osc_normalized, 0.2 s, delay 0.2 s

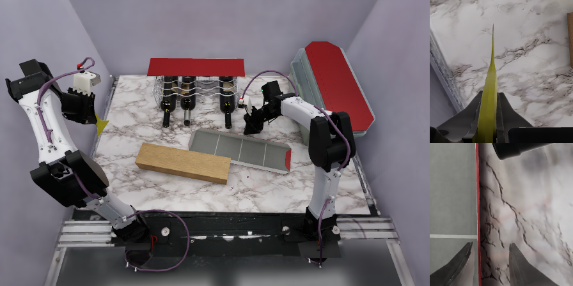R 406 -97 51, 6 72 -69, 96 -22 -15, 25. L 337 452 238, 50 -19 -85, -37 -93 -1, 7. Camera -110 43 852, 49 -1 -87, -1 -100 0

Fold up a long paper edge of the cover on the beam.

[0.000, 0.000, -0.012, 0.002, -0.004, -0.001, 0.40, -0.008, 0.036, 0.007, 0.014, -0.006, -0.008, 1.00]
